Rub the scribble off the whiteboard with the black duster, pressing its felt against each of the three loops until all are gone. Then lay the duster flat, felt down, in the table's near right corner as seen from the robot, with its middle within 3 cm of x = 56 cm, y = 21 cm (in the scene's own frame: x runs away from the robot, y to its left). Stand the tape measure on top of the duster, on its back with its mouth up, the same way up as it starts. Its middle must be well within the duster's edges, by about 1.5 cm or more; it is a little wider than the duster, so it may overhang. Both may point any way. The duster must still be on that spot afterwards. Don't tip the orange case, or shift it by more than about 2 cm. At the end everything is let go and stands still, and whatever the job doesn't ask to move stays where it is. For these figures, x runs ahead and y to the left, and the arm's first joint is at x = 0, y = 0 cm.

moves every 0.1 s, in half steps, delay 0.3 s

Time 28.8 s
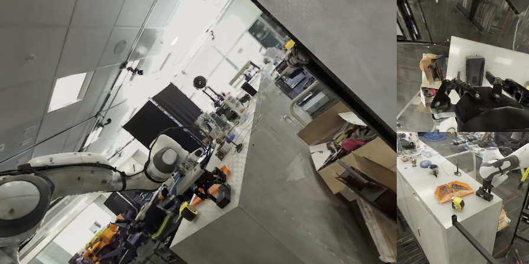C504 R453579444502600501403501526078e396465348

hold
hold
hold
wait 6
R499480497
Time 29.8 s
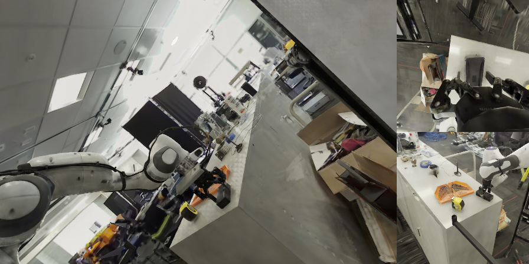C504 R453578445502600502403501526078e396465348

R499460497
R496418498500500500506
R494382499500500500506
R473370513500496500508
R449374527502494501500
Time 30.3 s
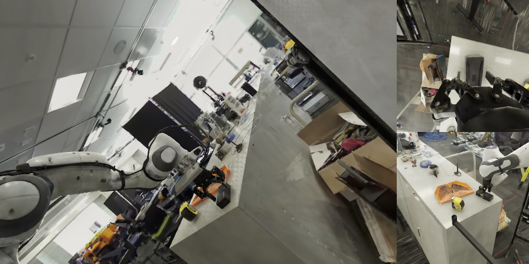C504 R453576445502600501403501526078e396465348

R407414555501484503500
R375452578501476503500
R351488597500472504500
R343508607500470504500
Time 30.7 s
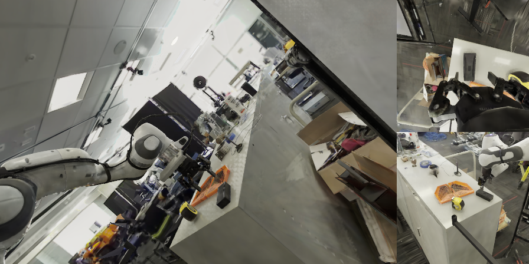C504 R450558446503600500403503524087e392463344

R352518607498470504500
R364522607498472504500
R388520595499476502500
R405518585499480502500
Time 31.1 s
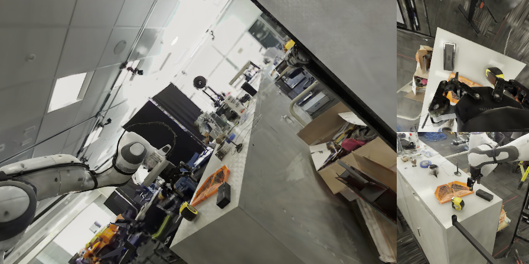C504 R428553459502600501400502509087e388463347

R433516566499486502500
R452512552497490501500
R477510535497494501500
R490508524
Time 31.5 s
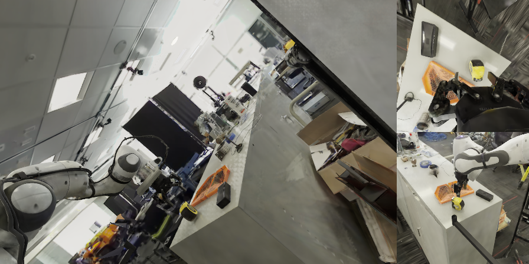C504 R410554471501600501400501496087e388466354

R495508518
R497508514
R496508512
R495508509
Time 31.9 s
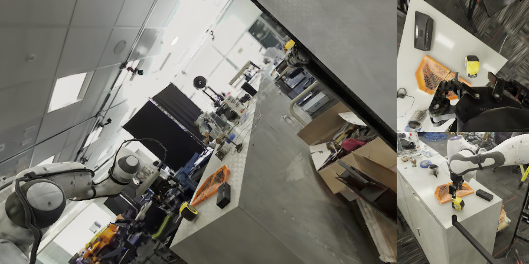C504 R406555475501600500400501493087e388468357

R496506507
R498504504
hold
hold
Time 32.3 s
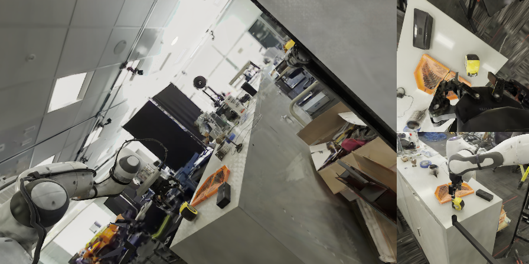C504 R406555476501600500400501492087e389469359

R504498497
R504498497
hold
hold
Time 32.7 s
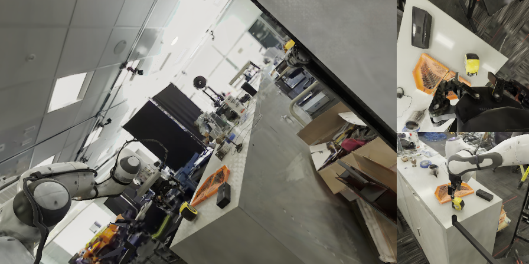C504 R405556477501600500400501492087e389469359

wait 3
R496512486502506501500
R493526476502514501500
R492550473502514501500
R491568475503510499500
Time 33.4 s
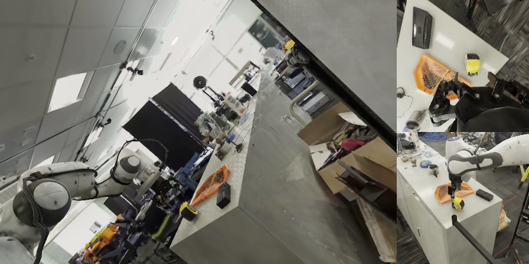C504 R406556477501600500400501493087e389469359

R492570482504506500500
R493566487504504500500
R497554494
R499546497
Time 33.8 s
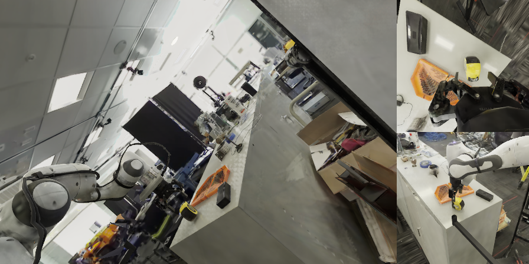C504 R405562474501600498400500498087e389469359

R499532502
R499522502
R500514504505500498460
R500510504505500498460
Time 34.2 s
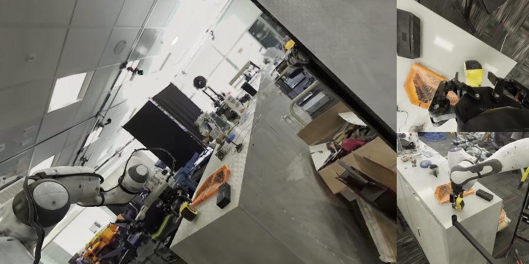C504 R405569473500600498400500499087e389469359

R500510504505500498460
R501510503505500498460
R500510500503500499460
R501506498503500499460
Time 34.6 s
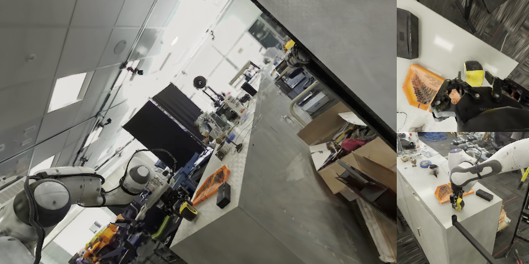C504 R404570473500600498400500499069e389469360

R501504498501500498460
R499504497500500500460
R501504498500500500460
R501504498
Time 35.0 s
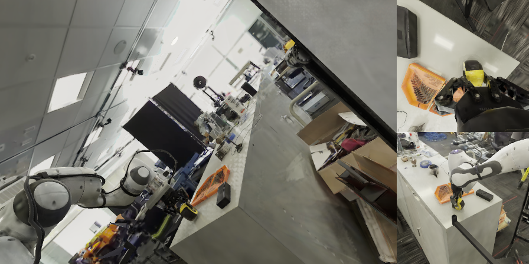C504 R404571473501600500400501499050e389469359

R501504498
R501504498
R501504498
R501496498
R501488498
R501488498
R501488498
R501488498
R501488498
R501488498
R501488498
R501488498
R501488498
R499488497
R498488499
R497488501
R496490503
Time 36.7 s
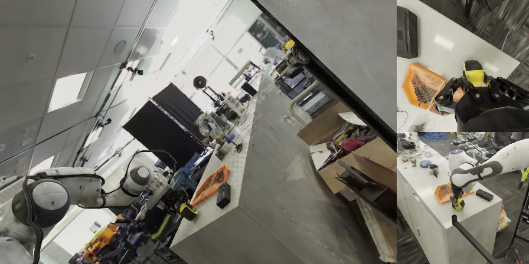C504 R405571473501600500400501499050e389469359

R496492503
R496496503
R495500504
R495502504
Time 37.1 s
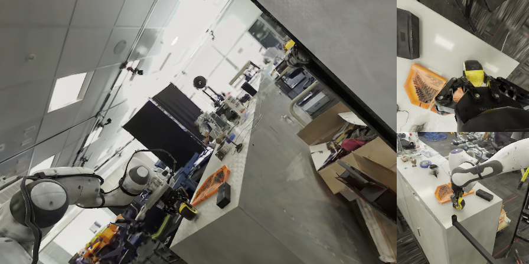C504 R405570472501600500400501499050e388469359

R495502504
R495502504
R496502503
R498502504
R498502504
R498502504
R498502504
R499504502
R501486503
R501470503
R505440498
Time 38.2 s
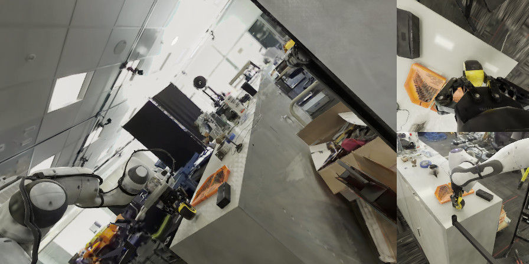C504 R404569473501600500400501499050e388468358

R512418495
R540422476501504498490
R568434457501508498490
R606460432501514498490
R634480415501518498490
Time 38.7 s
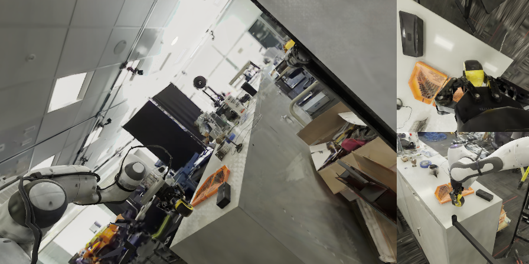C504 R405562473500600499400500500050e388468358

R649496403501518498490
R650504396501520498490
R639504400503518499490
R629502406504518497490
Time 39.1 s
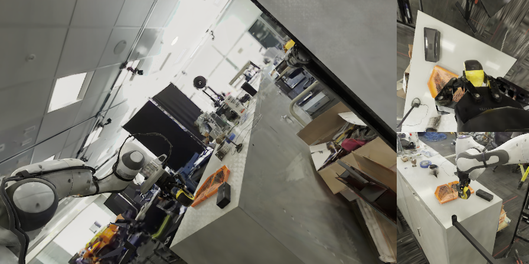C504 R420556467500600500400500507050e390466353

R608502420504514497490
R591502431505514496490
R559514452505508496490
R536526467505504496490
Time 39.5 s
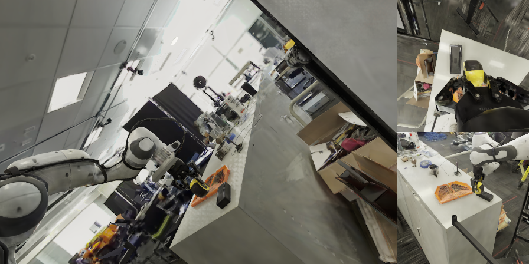C504 R442556454499600498402500518050e393465349

R515532481506500497490
R505534487506500497490
R503532490
R506530489
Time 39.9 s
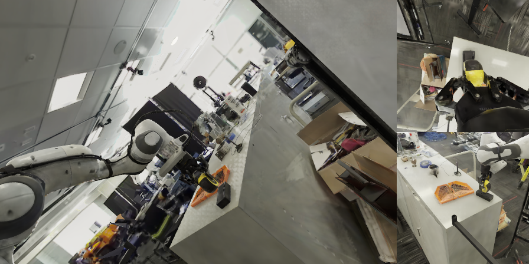C504 R452558448499600498403500523050e395464347

R507520490
R508514493
R510508494
R510506494
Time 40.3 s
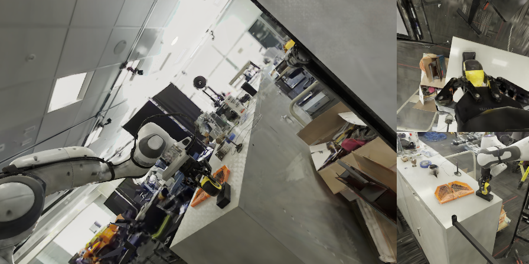C504 R451562447499600499403500523050e395464347

R510506494
R510506494
R506506492
R502502492
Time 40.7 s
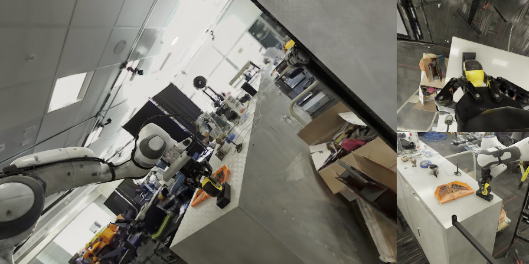C504 R451563447499600499403500523050e395464347

R498502492
R498502492
R497502494
R497502494
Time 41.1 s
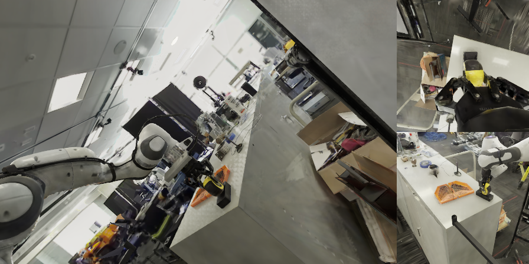C504 R453563447501600501403500523050e394464346

R497502496
hold
hold
hold
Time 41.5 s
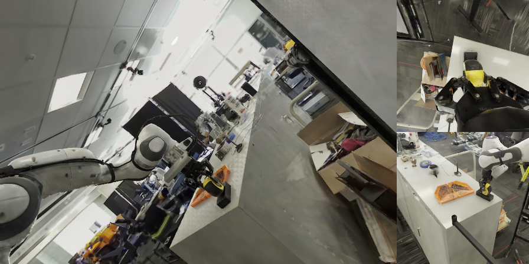C504 R453563446501600501403501523050e394464346

R498502499497500501525
R498502499497500501525
R500502500497500501525
R499502502497500501519
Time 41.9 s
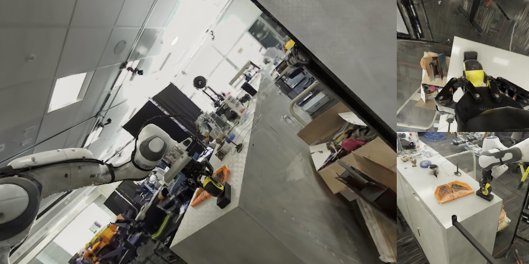C504 R453563446501600501403501523050e394464345

R499500502497500501509
hold
R500500504
R502498505
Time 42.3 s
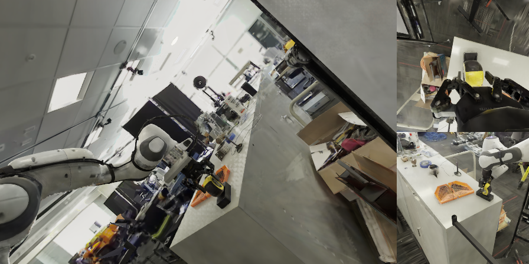C504 R452564446501600501403501523075e394464345

R503498506
R504498505
R504500505
R504502505
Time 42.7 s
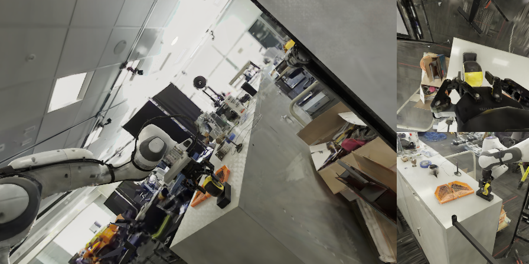C504 R452564446500600500403500522075e394464346

R505488503
R504474502
R502442501501500498508
R500414500501500498508
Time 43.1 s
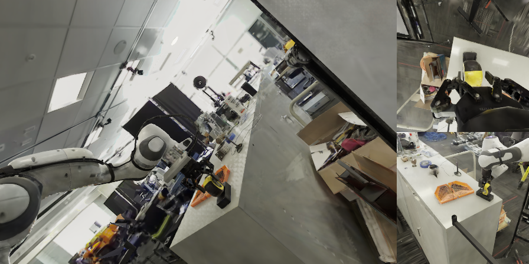C504 R452563446500600500403500522075e394464346

R499392502501500498511
R497378505501500498505
R500392518
R501412528
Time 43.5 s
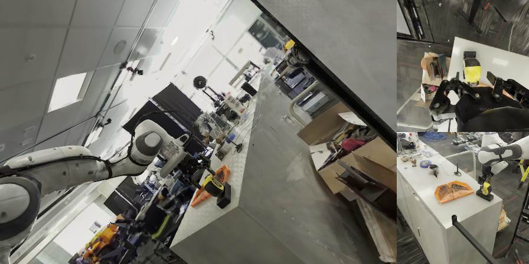C504 R453556447500600500403501522083e394464346

R502444530
R505466530
R506488523
R505500516
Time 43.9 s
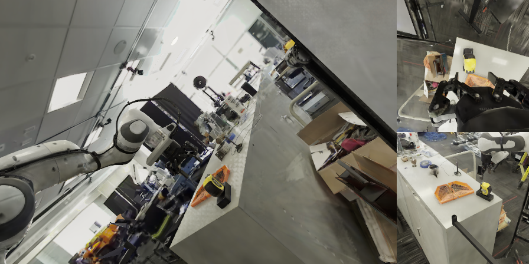C504 R453540449501600500402501522088e393463345

R503504511
R502502505
R500500504
hold
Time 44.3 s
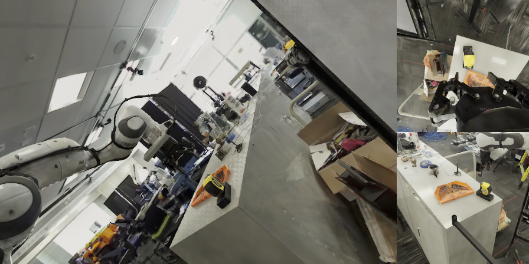C504 R453537452501600500402501521088e394464347

hold
hold
hold
hold
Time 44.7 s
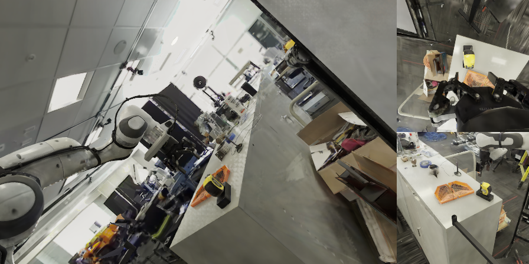C504 R454537452501600500402501522088e394464347

hold
hold
hold
hold
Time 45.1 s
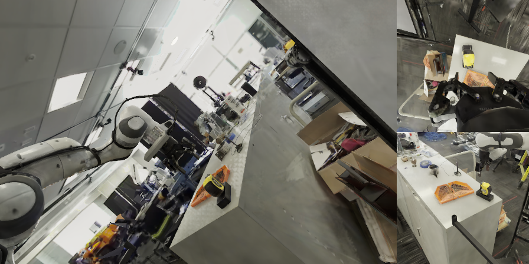C504 R453537452501600500403501522088e394464347

hold
hold
hold
hold
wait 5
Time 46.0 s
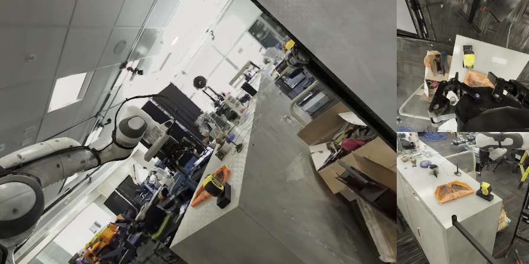C504 R453537452501600500403501523088e394464347

hold
hold
hold
hold
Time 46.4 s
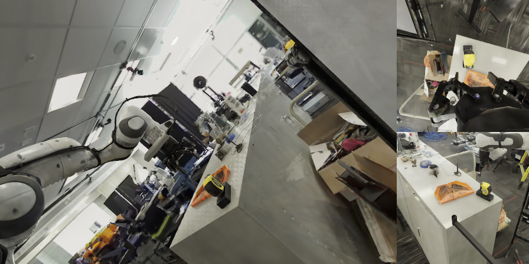C504 R453537452501600500403501523088e394464347

done
